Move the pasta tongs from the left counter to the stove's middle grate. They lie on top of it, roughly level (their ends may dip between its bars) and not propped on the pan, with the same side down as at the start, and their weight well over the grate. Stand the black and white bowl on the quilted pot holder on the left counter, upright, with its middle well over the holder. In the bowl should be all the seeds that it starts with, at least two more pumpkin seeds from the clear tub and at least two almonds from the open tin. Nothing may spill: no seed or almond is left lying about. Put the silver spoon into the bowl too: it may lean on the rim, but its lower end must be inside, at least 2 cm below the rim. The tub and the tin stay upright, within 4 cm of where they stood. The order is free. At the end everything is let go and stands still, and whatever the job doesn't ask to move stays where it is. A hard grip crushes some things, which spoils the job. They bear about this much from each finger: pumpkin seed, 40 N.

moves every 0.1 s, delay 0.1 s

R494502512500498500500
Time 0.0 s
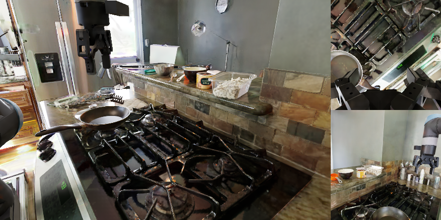C520 R456520381499600502486502401085

R489505524500496500500
R478510546500493500500
R473513558500491500500
R467516568500490500500
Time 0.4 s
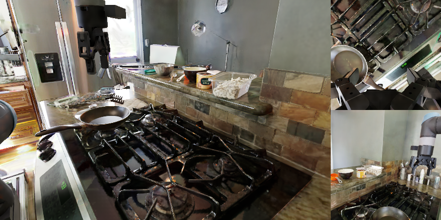C520 R452522391499600502492502400085

R467516569499489500500
R466516569499489500500
R466515569499489500500
R466515569500490500500
